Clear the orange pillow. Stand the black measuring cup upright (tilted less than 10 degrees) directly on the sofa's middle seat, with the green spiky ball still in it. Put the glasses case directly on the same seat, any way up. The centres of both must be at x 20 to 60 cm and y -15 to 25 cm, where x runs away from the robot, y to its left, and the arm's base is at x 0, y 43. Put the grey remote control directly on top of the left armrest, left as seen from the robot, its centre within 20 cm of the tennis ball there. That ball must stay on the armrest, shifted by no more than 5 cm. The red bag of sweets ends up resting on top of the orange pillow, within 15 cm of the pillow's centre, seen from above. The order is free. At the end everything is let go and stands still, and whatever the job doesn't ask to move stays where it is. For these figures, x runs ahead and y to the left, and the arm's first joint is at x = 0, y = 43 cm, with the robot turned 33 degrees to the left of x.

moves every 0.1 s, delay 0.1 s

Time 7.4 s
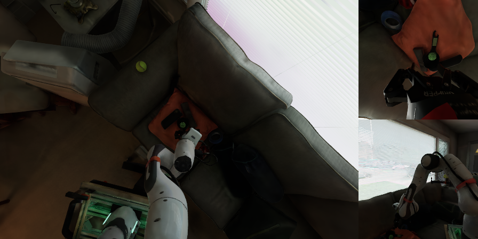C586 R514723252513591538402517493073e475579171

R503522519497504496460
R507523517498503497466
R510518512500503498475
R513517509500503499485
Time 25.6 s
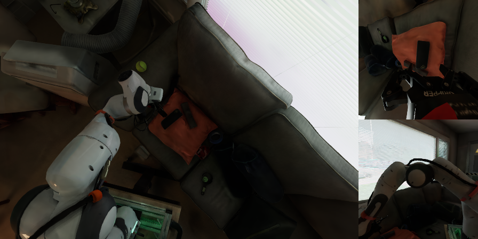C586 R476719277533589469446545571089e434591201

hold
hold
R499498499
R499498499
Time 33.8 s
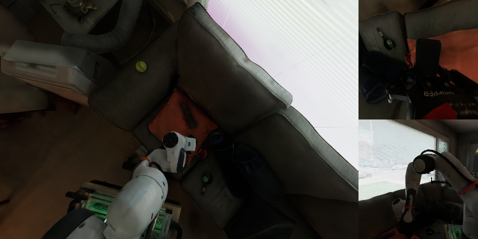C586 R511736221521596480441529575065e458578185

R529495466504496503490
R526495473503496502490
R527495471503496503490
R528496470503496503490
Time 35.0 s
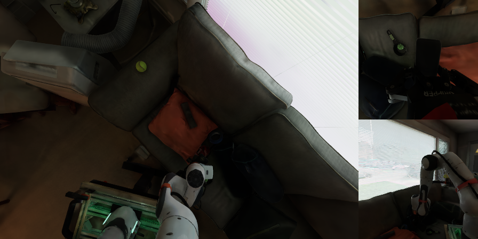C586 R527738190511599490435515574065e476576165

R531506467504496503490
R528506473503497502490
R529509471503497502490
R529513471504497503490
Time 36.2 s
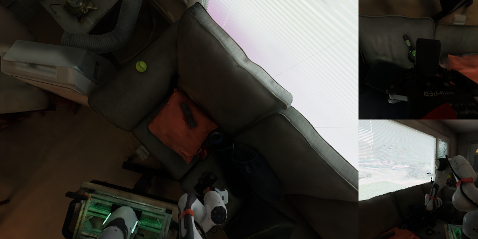C586 R542744161502600501430501572065e492582133

R533523466503497505490
R530521472502498504490
R531522469503499504490
R531524468503498505490
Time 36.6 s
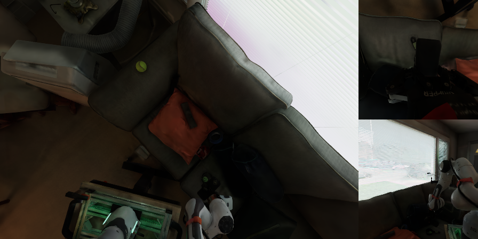C586 R548747151498600503429497570065e495587123

R532525465503498505490
R528522472503499504490
R529524471503500504490
R528526470503500504490
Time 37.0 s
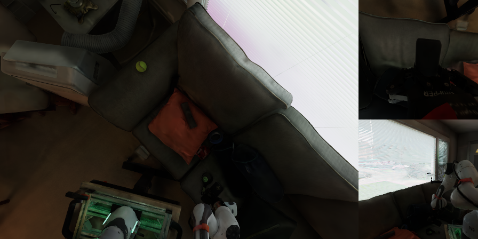C586 R554751141495600505427493568065e496593113

R530528467503499504490
R526524473503499504490
R526529472503500503490
R526533472503500503490
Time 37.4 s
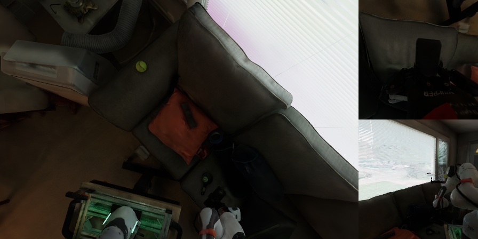C586 R559756132493600506427491568065e497599107

R527538470502500502490
R522533476
R520539479
R517543482
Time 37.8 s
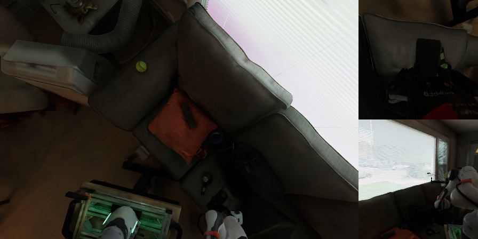C586 R564762124492599507427490567065e498608103

R515542484
R512540488
R510537490
R507531491
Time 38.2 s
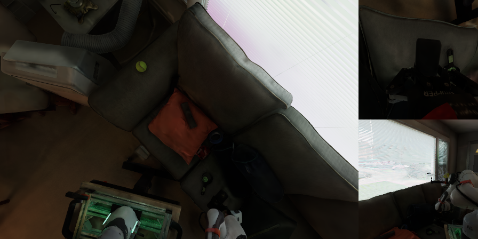C586 R566770121492599508427489567065e499616101

R506526492
R505523493
R504521493
R504520494
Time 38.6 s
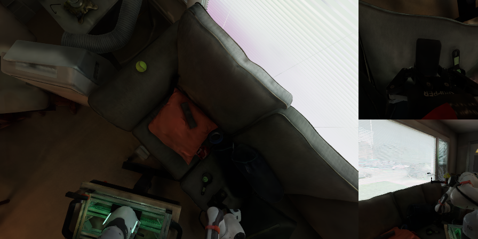C586 R567776121493599508427489567065e499622101

R503520494
R503521494
R502521494
R502521494
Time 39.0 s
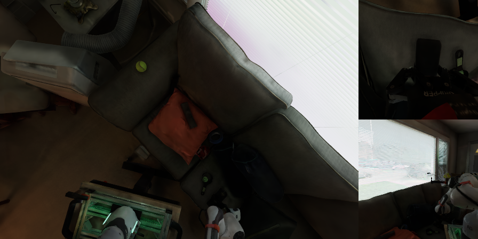C586 R568779121493599509427489567065e500625101

R502521494
R502518494
R502516494
R501513494
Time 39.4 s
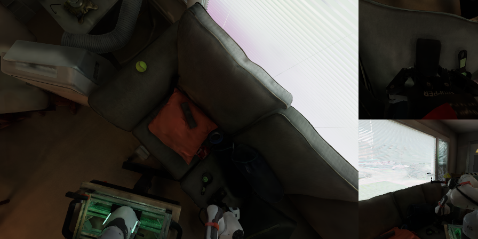C586 R568781121493599509427489567065e500627102

R501512494
R501511493
R501511493
R501509494
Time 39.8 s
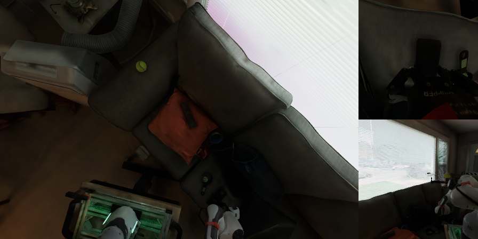C586 R568782120492599509427488567065e500628102

R501507496
R501504498
hold
hold
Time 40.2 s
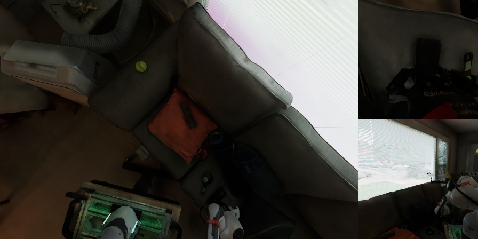C586 R568785119491599508427488567065e500631104

hold
R499498500
R498498500
R498498500
R498499500
R498498500
R498498500
R498499500
R498499500500501501525
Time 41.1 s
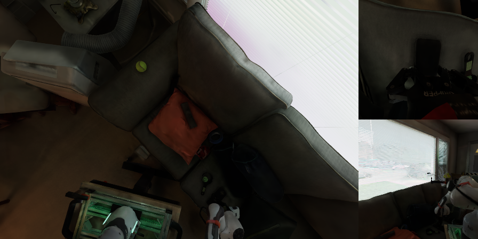C586 R568785119491599508427488567065e500631104

R498499500500501501525
R499498500500501500525
R500498500500500500518
R500498500500500500509
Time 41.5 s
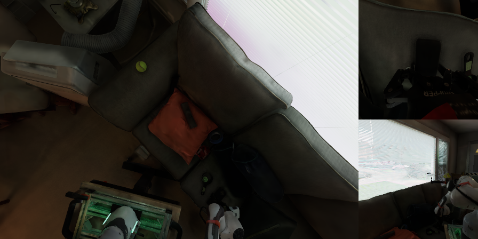C586 R568785119491599508427488567084e500631104

hold
hold
hold
hold
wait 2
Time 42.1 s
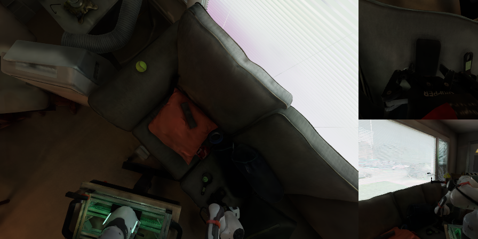C586 R568784119491599508427488567089e500631104

hold
R501486499
R502472498
R502452503
R500438509
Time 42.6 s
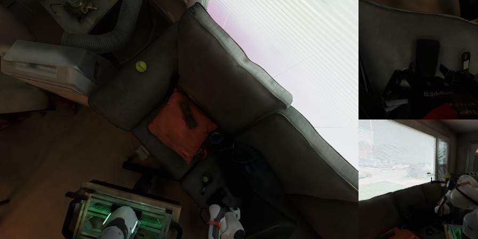C586 R569781119491599508427488567089e500627103

R497449510
R493466508
R492485505
R493497504
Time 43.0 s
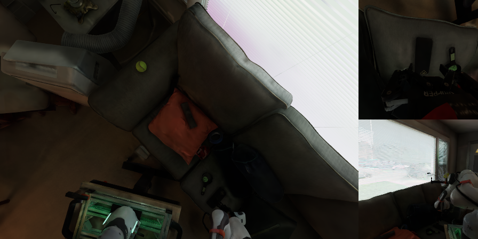C586 R570767120491599507426489567089e500615103

R496502503
R500502503
R503501502
R504500502
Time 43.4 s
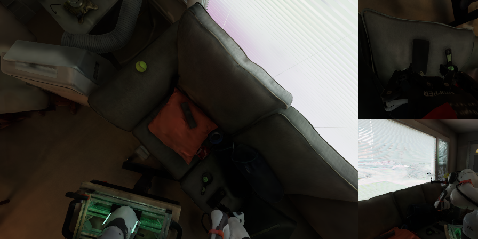C586 R567767121490599507427487567089e499614102

R505500502
R504501502
R504501501
R504501500
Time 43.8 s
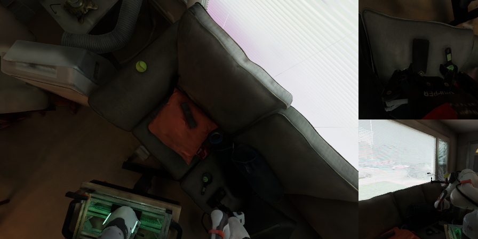C586 R568767121490599508427487567089e499614102

R503501500
R503502500
R502502500
R501502500
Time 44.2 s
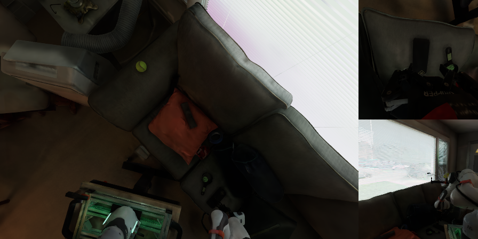C586 R568766121491599508427488567089e499614102

R501502500
R500502506501500501500e501503503
R499502522502501502500e503503511
R495501545504501504500e506502524
R490500570505500507500e509502540
R484499593507499510500e510501555
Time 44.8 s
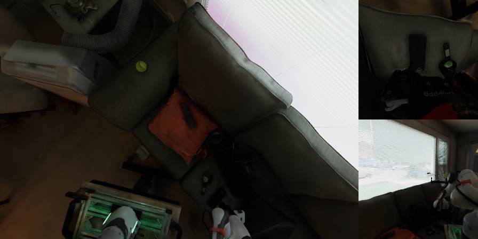C586 R568766128490599512430484569089e500614106

R476497610508498512500e509501565
R469494617509497513500e505501570
R463493615509497513500e501500570
R460492606508497513500e497500566
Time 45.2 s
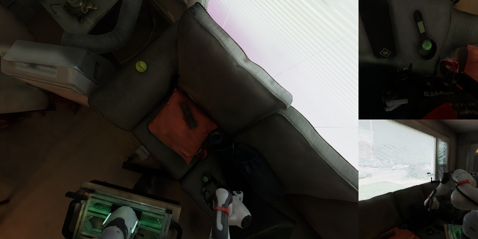C586 R562765164480595524434468568089e503614122

R460492591507497512500e494500558
R466492571506496510500e493500546
R476494545504496507500e495500531
R487497518502496504500e497500516
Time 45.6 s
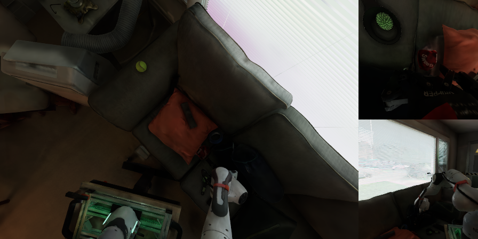C586 R552763195470589533438455565089e502614139

R495499500501497502500
R499500492500497502500
R499500491500497502500
R498499494500497501500
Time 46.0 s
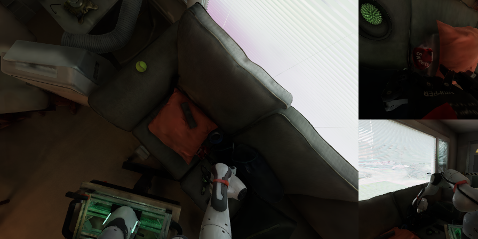C586 R550762199468589534439454564089e502614142

R497499496501497501500
R497499497
R498499498
hold
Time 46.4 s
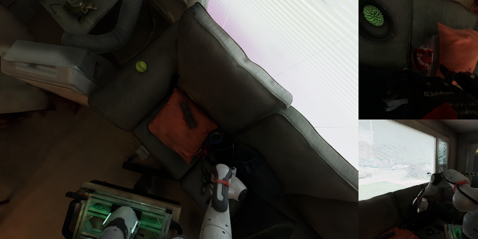C586 R550762198467588534438453563089e502614142

hold
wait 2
R497508505
R493516509499499500500
R490525513
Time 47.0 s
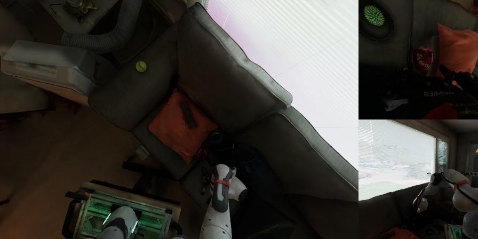C586 R549763198466588534438453562089e502615143

R489532515499498500500
R490535515
R494534512
R498529509
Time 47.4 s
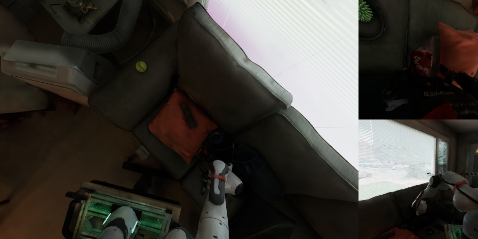C586 R544769202464587533437451561089e502620145

R501525507
R502521506500501497500
R503517505500501497500
R503515505500501497500
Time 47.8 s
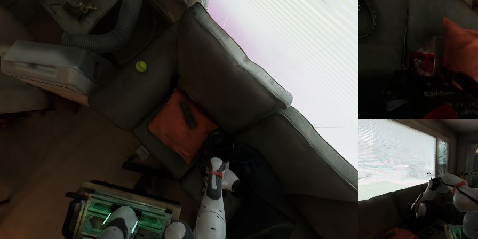C586 R543775204463587533437451560089e501626147

R502514505499501497500
R502513506499501497500
R502513506499501497500
R502513505499501497500
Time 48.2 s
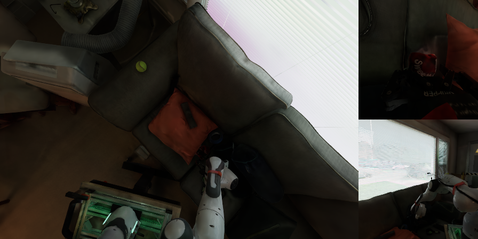C586 R542777205463587533437451560089e501628147

R501514505499501497500
R502512503499501497500
R503510503499501497500
R504508502499501497500
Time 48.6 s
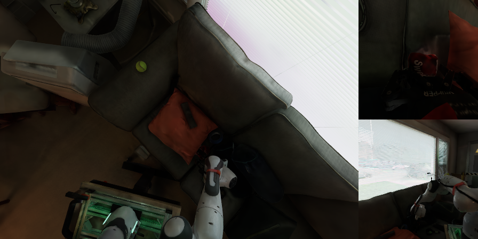C586 R541779205463587532437451560089e501629148

R504506502499501497500
R504506502
R503506501
R502505501
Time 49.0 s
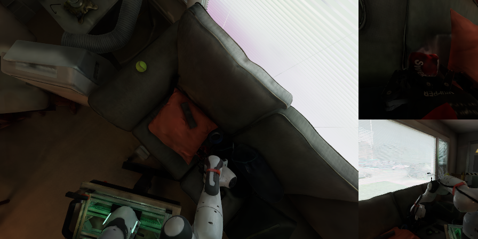C586 R542780206464587533437452560089e501630148

R501504501
R501502500
hold
hold
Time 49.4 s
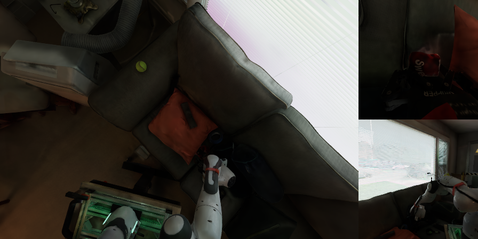C586 R542781206466588532436453561089e501631149

hold
R500500499500500501460
R499500499500500501460
R499500499500500501460
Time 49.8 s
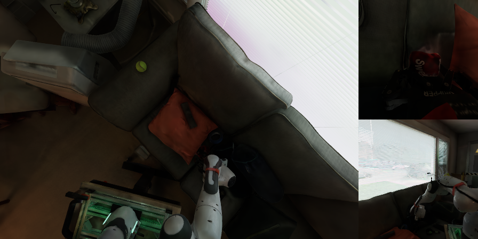C586 R543781206466588532436453561082e501631149

R498500499500500501460
R498500499500500501460
R498500499500500501460
R498500499500500501460
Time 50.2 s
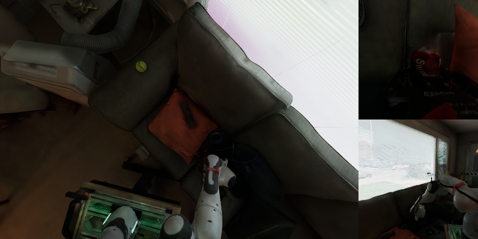C586 R543781206466589532436453561076e501631149

R498500499
R498500499
R498500499
R498500499
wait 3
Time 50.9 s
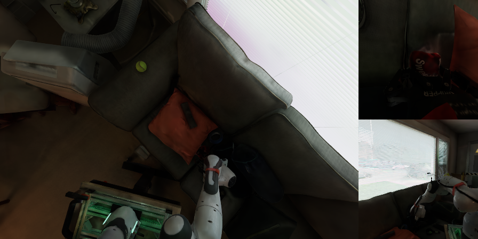C586 R543781206466588532436453561076e501630148

hold
R504487495
R510473491
R515450487
R518429485
R511412490
R502427495
